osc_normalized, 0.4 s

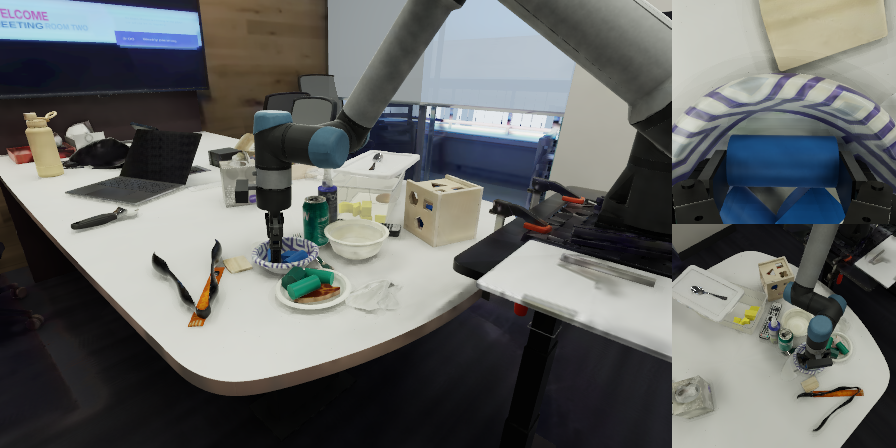R 603 332 39, 2 5 -100, 83 -55 -1, 56. Camera -30 773 418, 65 -66 -38, -71 -70 0

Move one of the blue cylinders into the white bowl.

[-0.168, -0.205, 0.404, 0.028, -0.020, -0.030, 0.62]
